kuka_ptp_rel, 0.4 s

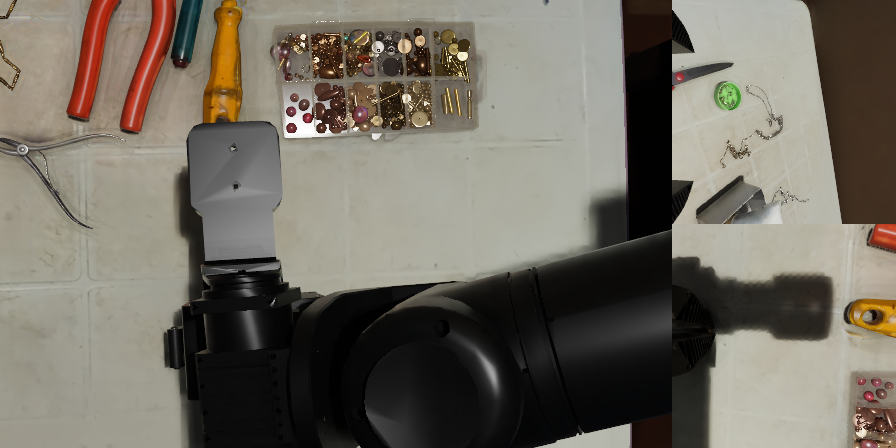R joints -80 -25 117 -124 -153 -11 -70, 236 -8 14, 0 0 -100, 9 -100 0, 3. L joints -1 9 16 -135 -34 70 -63, 471 339 155, 79 -21 -58, -27 -96 -2, 94. Camera 311 -3 727, -1 -9 -100, 0 -100 9

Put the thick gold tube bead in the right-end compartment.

R: PTP_REL {A1 -3.79, A2 -4.21, A3 -1.93, A4 -2.11, A5 -3.07, A6 3.86, A7 -0.82}
R: GRIP(0.0)
